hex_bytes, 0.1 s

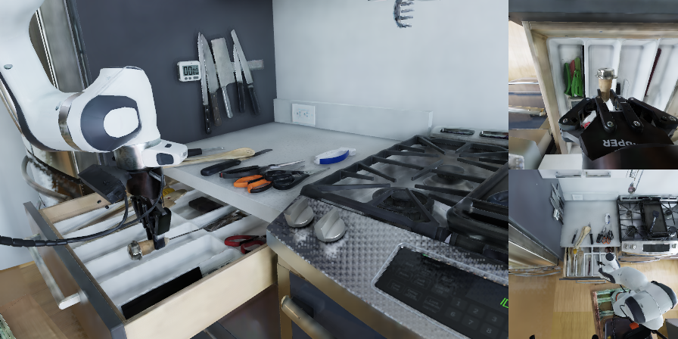R -229 364 634, 1 100 0, -66 0 75, 25. Camera 321, -2 33 94, 100 7 0

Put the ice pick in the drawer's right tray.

807801872800800800FFF
